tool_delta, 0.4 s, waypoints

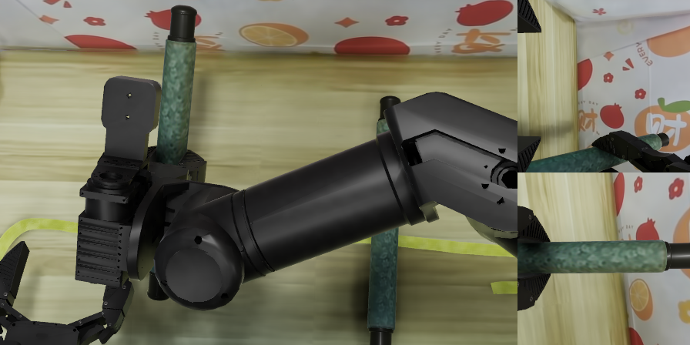R -106 860 267, 6 86 51, 99 1 -14, 33. L -227 908 183, 9 27 96, 100 -1 -9, 108. Camera 1021, 0 96 28, 100 0 0

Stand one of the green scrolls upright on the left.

R526477474520531474483 L500500500500500500500
